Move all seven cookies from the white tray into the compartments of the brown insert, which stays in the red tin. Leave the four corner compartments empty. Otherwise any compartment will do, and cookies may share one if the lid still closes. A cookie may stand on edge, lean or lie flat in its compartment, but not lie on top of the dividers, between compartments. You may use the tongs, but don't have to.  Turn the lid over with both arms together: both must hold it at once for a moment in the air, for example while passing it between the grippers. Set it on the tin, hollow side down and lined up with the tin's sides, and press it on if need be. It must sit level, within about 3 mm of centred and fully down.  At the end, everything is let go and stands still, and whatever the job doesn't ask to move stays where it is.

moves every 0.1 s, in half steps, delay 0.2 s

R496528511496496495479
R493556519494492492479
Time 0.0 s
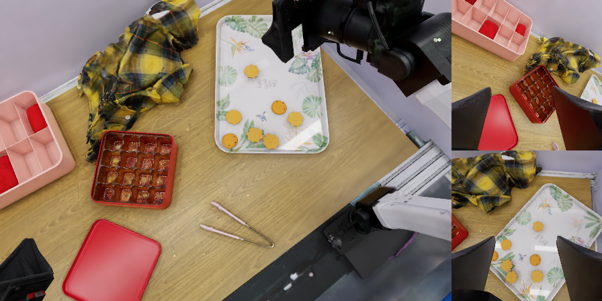C573 R524608344441545567575501566085 L418616242442527577559449562085

R488584529490490488485
R489572527494490490500
R487562532498488491500
R484552534500484494500
R483560538500482494500
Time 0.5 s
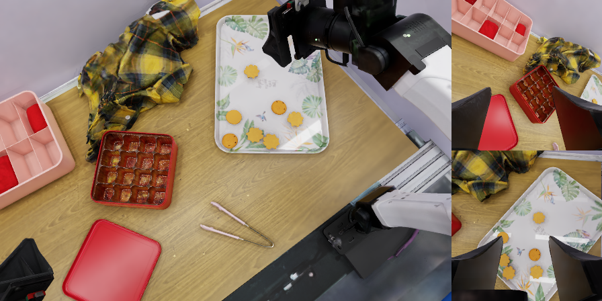C573 R523621347443555561574502567064 L418616242442527577559449562085

R484552534502484496500
R483558530500484494500
R483556533500484494500
R481562540502484493500
R484554534500486494500
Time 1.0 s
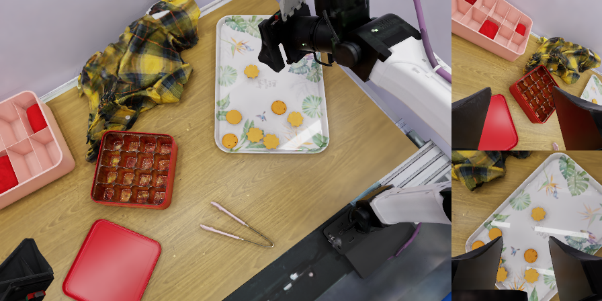C573 R522634351443561554569501572064 L418616242442527577559449562085

R486558533500484494500
R484558534500484494500
R483568538499482493500
R483554533500486494500
R483550535502484496500
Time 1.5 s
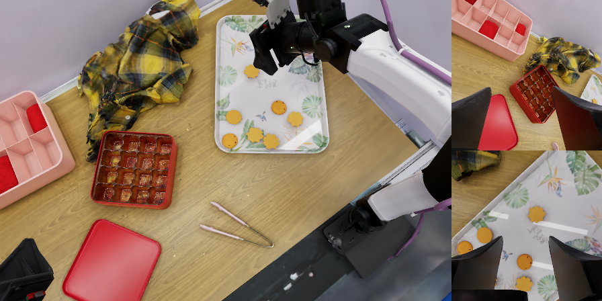C573 R520649356444568547565501576064 L418616242442527577559449562085

R482542541503484497500
R479546549503482497500
R481538545503486497500
R480528541504486499500
R481514537507486502500
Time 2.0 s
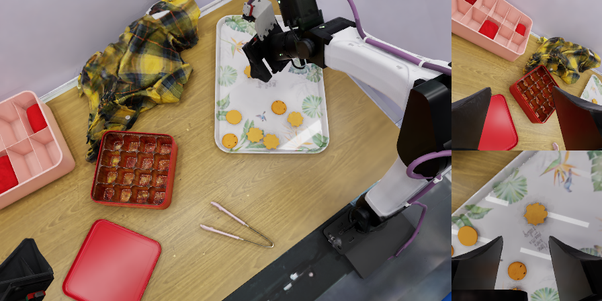C573 R519667360447577537559502580064 L418616242442527577559449562085

R478508539508488504500
R483508535505488503500
R485506531505490503500
R486500530505490503500
R486498527505492503500
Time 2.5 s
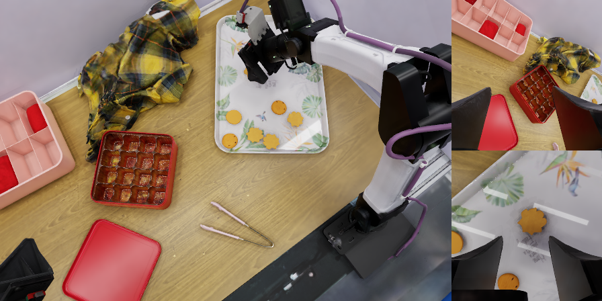C573 R518674363448579533556501583064 L418616242442527577559449562085

R485496526505492503500
R487498524504492505500
R487500522504492505500
R488496520504494505500
R489490517504494505500
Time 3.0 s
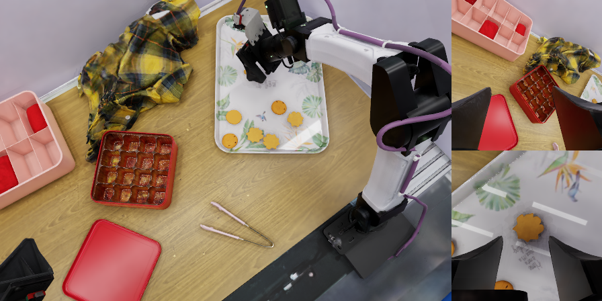C573 R517677365449580532554501584064 L418616242442527577559449562085

R490484519505494506500
R490480519505494506500
R490482516505496506500
R490484516505496506500
R492486512504496505500
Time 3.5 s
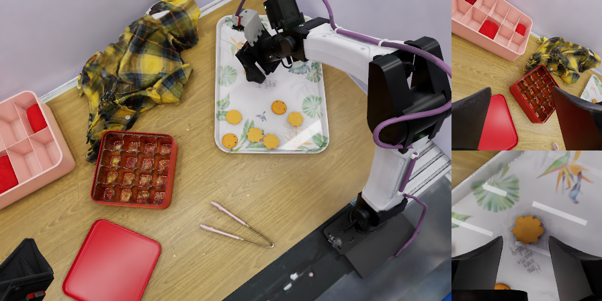C573 R517678366449580531553501585064 L418616242442527577559449562085

R494492508
R495496504
R500500500
hold
hold
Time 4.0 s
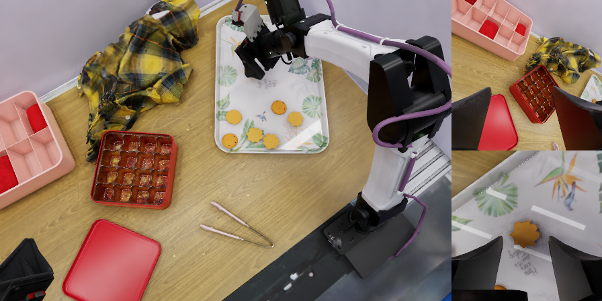C573 R516676367446578532552500586064 L418616242442527577559449562085

hold
R499512498
R499522498
R499528498
R499532496
R501532492
R501534489
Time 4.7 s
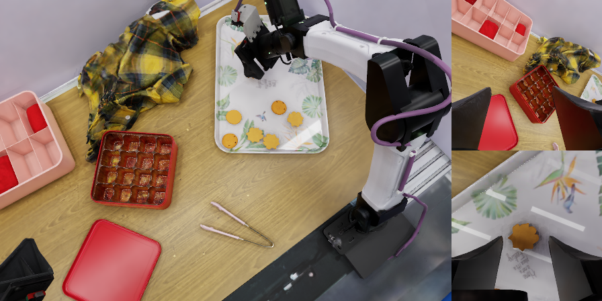C573 R515678369446577533551500586064 L418616242442527577559449562085

R502534487
R502536487
R504530486
R502524487
R504520486
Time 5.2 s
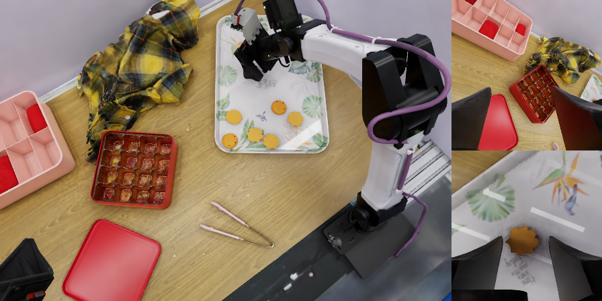C573 R515681369445577533551500586064 L418616242442527577559449562085

R502518487
R504518486
R503518485
R504516486
R501508492
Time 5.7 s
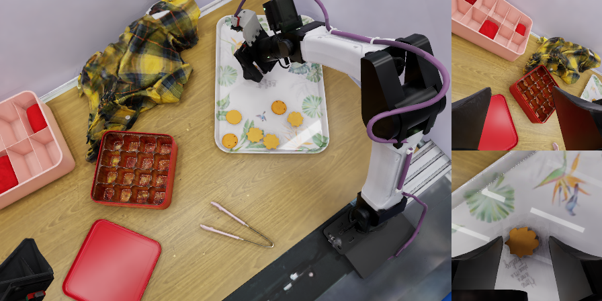C573 R515682368446577533551500586064 L418616242442527577559449562085

hold
hold
hold
R501500502500502500466
R500500500500502500466
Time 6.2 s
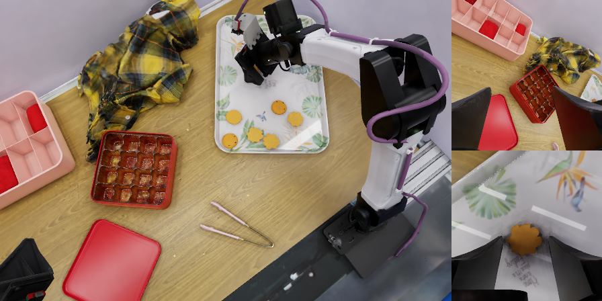C573 R516683367446578532551500586064 L418616242442527577559449562085

R503500500500502500476
R502500499499502498487
R501498502500502500487
R501498502500502500487
R495450497
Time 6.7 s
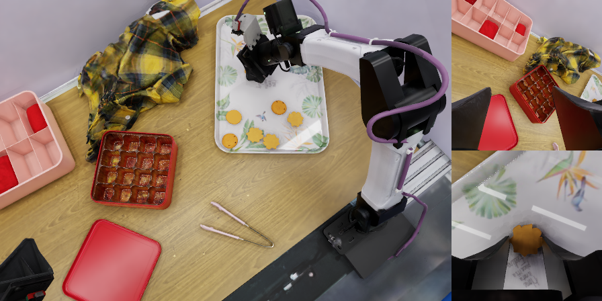C573 R516683367446578532552501586044 L418616242442527577559449562085

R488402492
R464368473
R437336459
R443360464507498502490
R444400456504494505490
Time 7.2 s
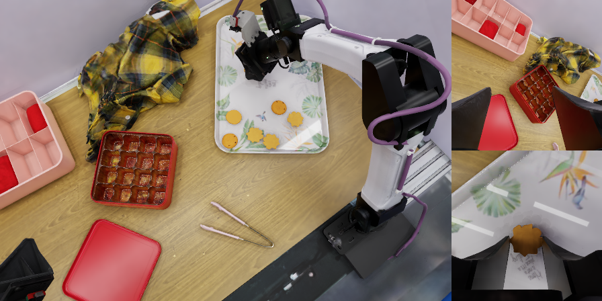C573 R514678365448580530552502585044 L418616242442527577559449562085

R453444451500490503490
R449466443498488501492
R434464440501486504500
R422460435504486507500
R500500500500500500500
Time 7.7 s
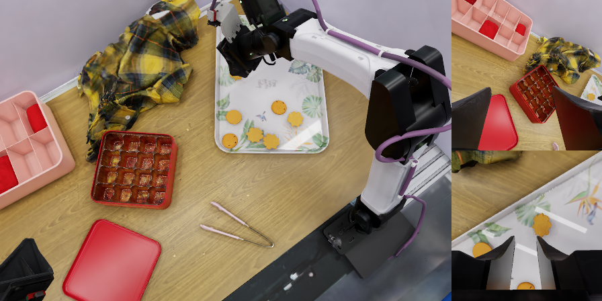C573 R500666356444578527546501589030 L418616242442527577559449562085

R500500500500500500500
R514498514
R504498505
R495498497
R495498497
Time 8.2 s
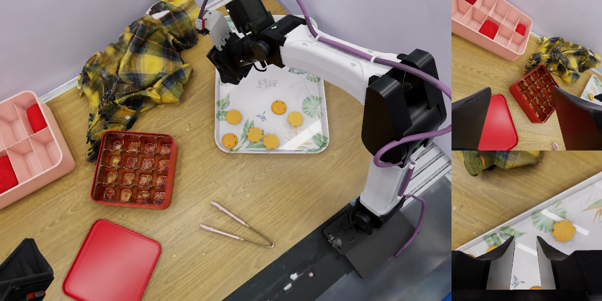C573 R497666353443578526544502590030 L418616242442527577559449562085

R508512519503502500534
R519524541504508499534
R529534556504512499524
R530532551503512497500
R530528551503508497500
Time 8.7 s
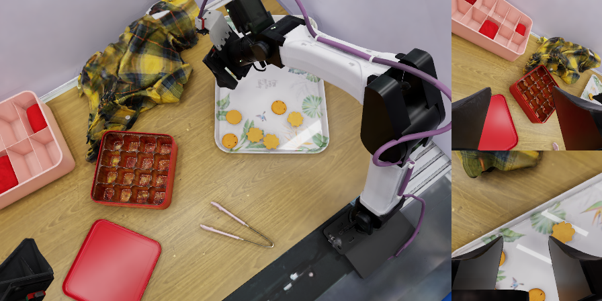C573 R497668355444578527546502589064 L418616242442527577559449562085

R522518544504504499500
R516516541
R514510541
R509502539507500502500
R505494537508498504500
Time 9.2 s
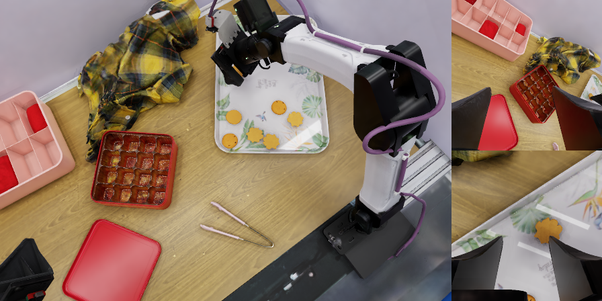C573 R503675361448580529551502586064 L418616242442527577559449562085

R501488536510498505500
R500488537510498505500
R503488537510498505500
R501488536508496504500
R499486530507496505500
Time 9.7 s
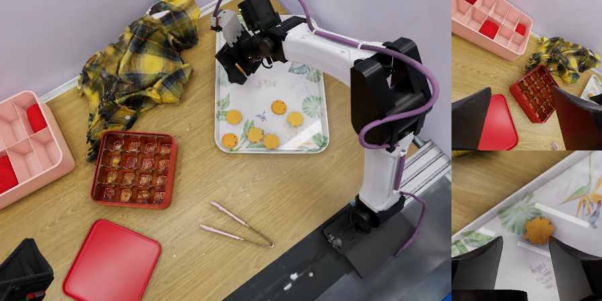C573 R505677364448580530552502585064 L418616242442527577559449562085

R495484525507496505500
R496482519507496505500
R494482518507494505500
R494482518507494505500
R494482518507494505500
R494484515505496503500
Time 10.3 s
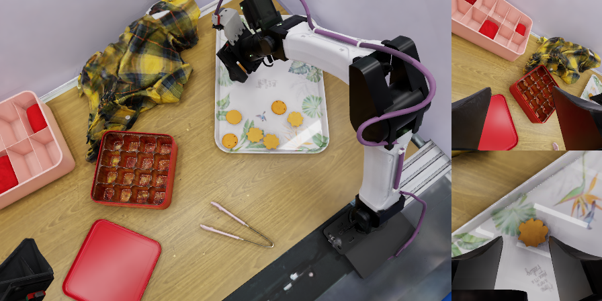C573 R505678366448580531552501585064 L418616242442527577559449562085

R496488511
R497496505
hold
R500504497
R502504496
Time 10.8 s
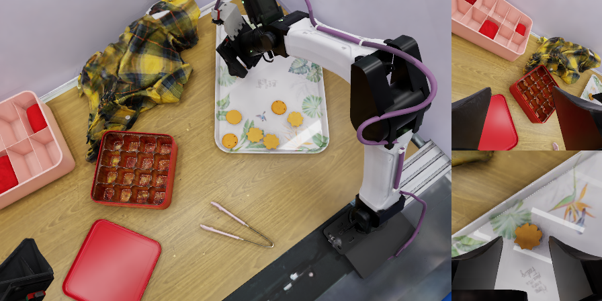C573 R504675368446578532550499586064 L418616242442527577559449562085

R500500497
hold
R503514497
R503524497
R503532497
R505538496
R506542492
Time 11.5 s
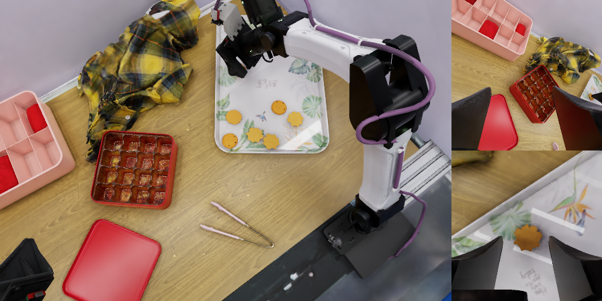C573 R504676369446577533550499586064 L418616242442527577559449562085

R508536491
R508534491
R506532492
R506536492
R508534491
